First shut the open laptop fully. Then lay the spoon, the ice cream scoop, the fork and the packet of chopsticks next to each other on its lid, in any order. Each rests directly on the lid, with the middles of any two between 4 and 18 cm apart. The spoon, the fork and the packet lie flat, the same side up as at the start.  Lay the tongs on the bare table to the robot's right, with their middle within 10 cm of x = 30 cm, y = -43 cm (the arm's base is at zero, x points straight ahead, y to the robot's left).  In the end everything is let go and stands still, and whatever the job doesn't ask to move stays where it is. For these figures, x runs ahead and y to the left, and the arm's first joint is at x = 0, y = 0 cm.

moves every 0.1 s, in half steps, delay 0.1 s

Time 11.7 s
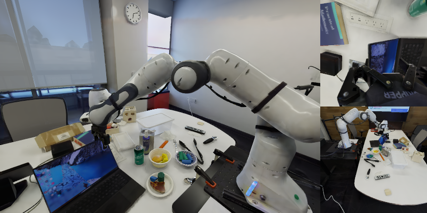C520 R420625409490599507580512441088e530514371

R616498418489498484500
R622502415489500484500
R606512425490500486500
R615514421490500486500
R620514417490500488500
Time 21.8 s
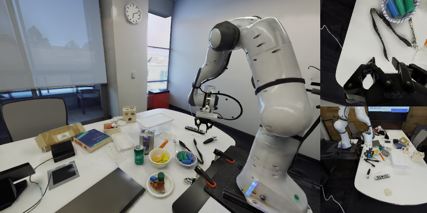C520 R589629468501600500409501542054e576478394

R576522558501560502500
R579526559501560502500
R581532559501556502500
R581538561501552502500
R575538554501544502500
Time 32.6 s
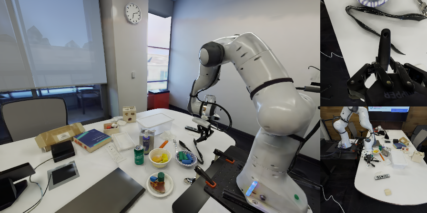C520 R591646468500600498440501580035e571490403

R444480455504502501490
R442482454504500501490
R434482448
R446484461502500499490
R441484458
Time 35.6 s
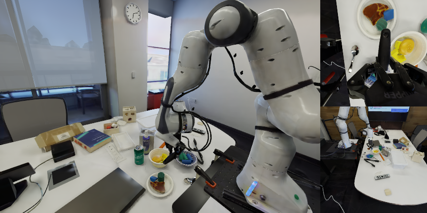C520 R526640407501600499427501568035e551477362

R420494460501498502490
R431496469
R428500466500498500490
R425502461
R416506453499498498490
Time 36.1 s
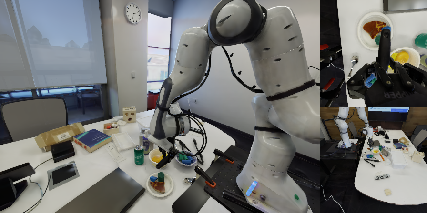C520 R515638397499600500424499566035e549477354

R430508463
R428514464499498496490
R428518464
R420522460499498496490
R431520469
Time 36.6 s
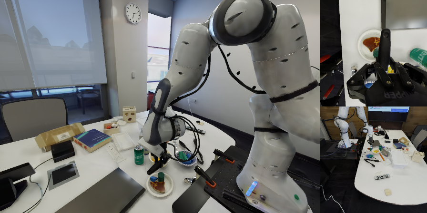C520 R503638387498600499423499563035e548478348

R428524466501498496490
R425526463
R417528456501498496490
R429526468
R428530466503498495490
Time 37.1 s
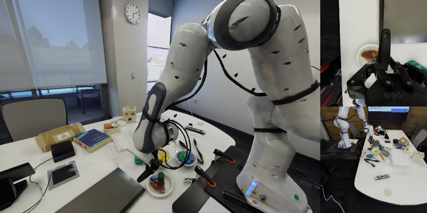C520 R492640377498600499421499561035e545481342

R425532463502498493490
R419534456502498493490
R431530467
R428534466
R428538464
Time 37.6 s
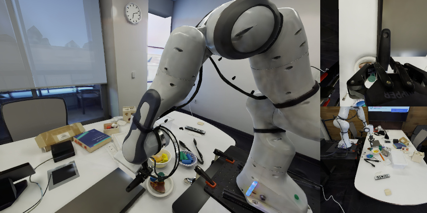C520 R481642367498600499419499559035e541486336

R420542458503500495490
R431538469
R430544465
R429550461503502495490
R424552459503502495490
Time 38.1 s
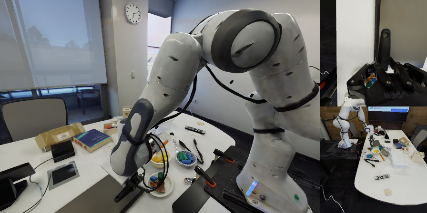C520 R472646359498600499419499558035e538491331

R438546471503502495490
R445550474503502495490
R452550478502502493490
R455550479502502493490
R457546479501502496490
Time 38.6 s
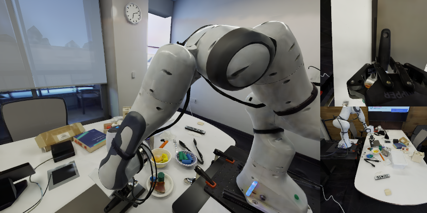C520 R464651353498600499419499558035e534499327

R462546483
R470544488501502496490
R475542492501502496490
R478540494500504494490
R478538494500504494490
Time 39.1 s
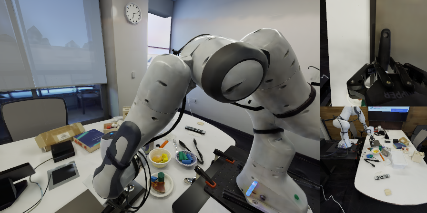C520 R460656350498600499419499558035e532504326

R480532495501504496490
R482532497
R485532498
R487528499
R487526499
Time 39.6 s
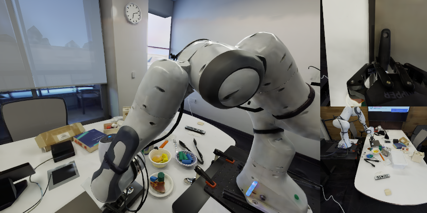C520 R459658349498600500419499558035e531506325

R487522499
R487520499
R487520499
R487520499
R490520501501502496517
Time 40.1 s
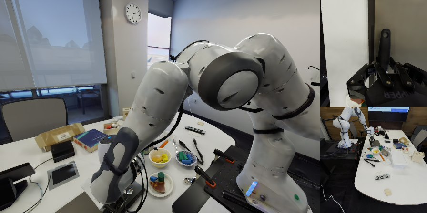C520 R458659349498600500419499559035e531508325

R492516502501500496517
R495508504499500498517
R499502504499500498510
R504500505
R505498503
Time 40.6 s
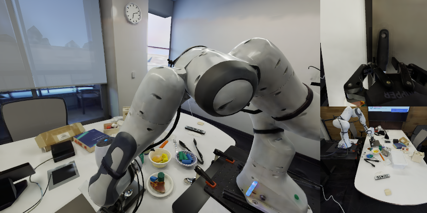C520 R457661349500600500419500559052e530510325

R504498501
R504498499
R503498497
R503498497
hold
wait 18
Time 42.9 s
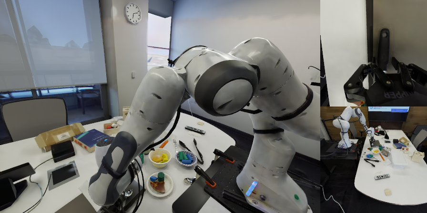C520 R457661349500600500419501559052e530509325

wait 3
R501480502
R503460503
R525428514
R548404522
R571410532499502496500
R585424537496504495500
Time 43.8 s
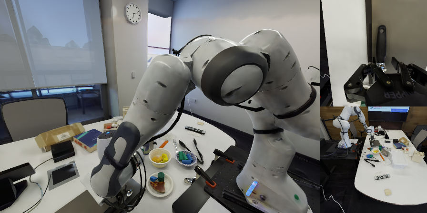C520 R459653352499600501420499560052e533503325

R592440541496506495500
R573462530496504495500
R571472532497504497476
R570478535497506497476
R574480544497510497479
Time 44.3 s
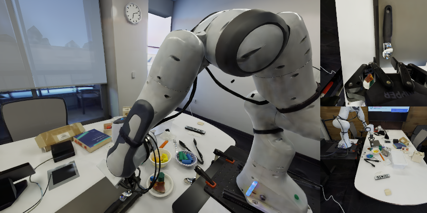C520 R474644359504600500424503564044e539491328

R554482537498508499490
R553482541498508501500
R553484543496510501500
R564484551496512501500
R547486541496510501500
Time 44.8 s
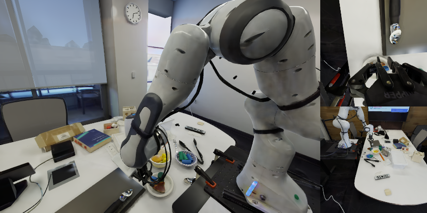C520 R489642367509600499429507570028e542485332

R547486543497510503500
R550486544497510503500
R559486550496512501500
R545488542497510503500
R545486544497510503500
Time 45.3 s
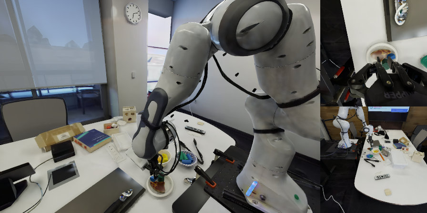C520 R502641375513599498435510575028e545482336

R548486545497510503500
R556486551497512503500
R541486543497510505500
R544486546497510505500
R546486547497512505500
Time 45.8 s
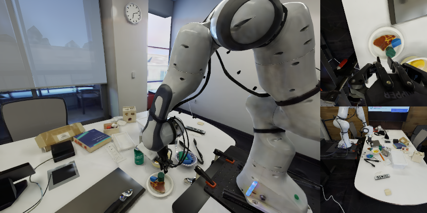C520 R515640383515599495441513580028e547479341

R556486553497512503500
R539486545499510504500
R543488544497510505500
R548488545497512505500
R558488551497512503500
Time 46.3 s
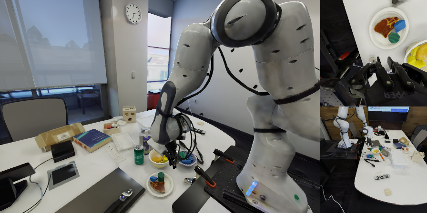C520 R527639390518598493448516584028e549477346

R541488545499510504500
R544492540499510504500
R549494536499508504500
R563498539499510504500
R547498537500508506500
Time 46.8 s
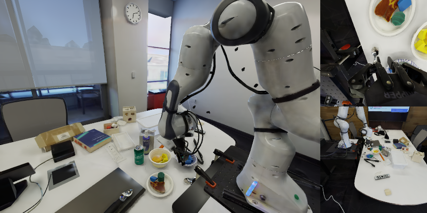C520 R541639395520597490455519587028e550476351

R550506532500504506500
R548514524500502508500
R549520520502500508500
R531516516502500508500
R522522513504500507500
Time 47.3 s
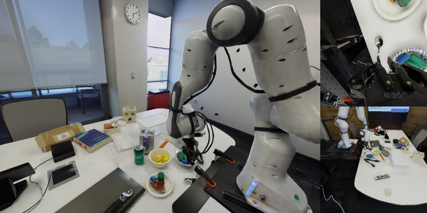C520 R554641397520597487457520588028e551476357

R511526511504500507500
R511530509504498505500
R512530513505498503500
R511530516
R505530517
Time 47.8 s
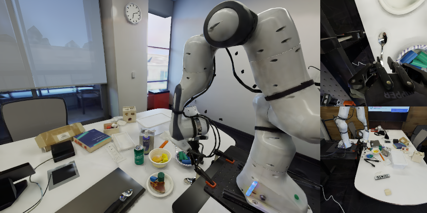C520 R558644396518597487457520588028e550477361

R502530516
R498530517
R497530518
R495530520
R492526523
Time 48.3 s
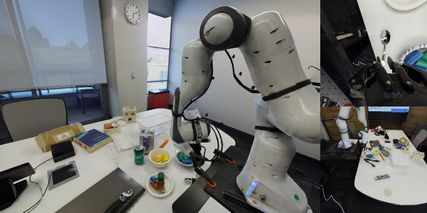C520 R560647394518597487457520588028e549480363

R488522524
R486518525
R486516525
R486514523
R486514523
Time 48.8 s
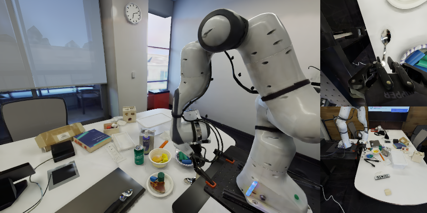C520 R560648395518598488457519588028e548481365

R489514520
R494512514
R498508509
R501504502
hold
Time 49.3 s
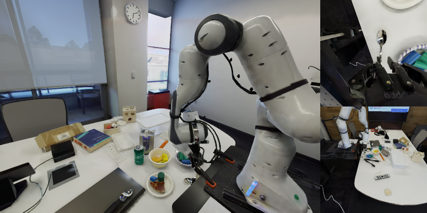C520 R559650398518598489456518588028e547483366

R499496498
R499496498
R499494498
R499496498
R499496498
R499496498
R499496498
R499496498
R499496498
R499496498
R499496498
R499496498
R499496498
R499496498
R501496498
hold
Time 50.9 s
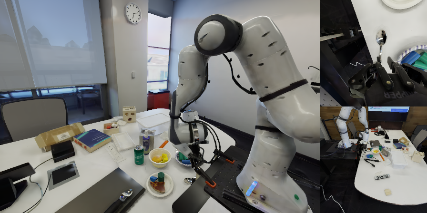C520 R559650397517598489456517588028e547483366

hold
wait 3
R499516496
R500534492
R500538492
R505552495
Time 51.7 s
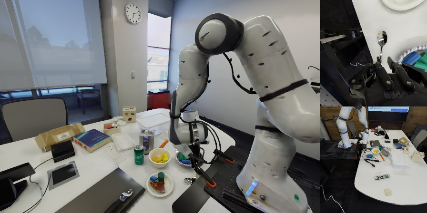C520 R558651395517598489456517588028e546484367

R504560501
R505562503
R504560505
R504558505
R503554503
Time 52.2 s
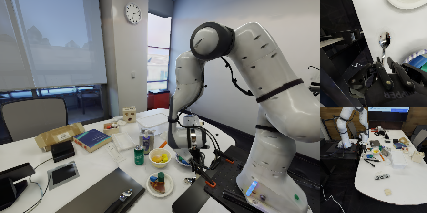C520 R559656394517598490456517588029e544488372

R502554501
R502550501
R502548501
R502546501
R502544501
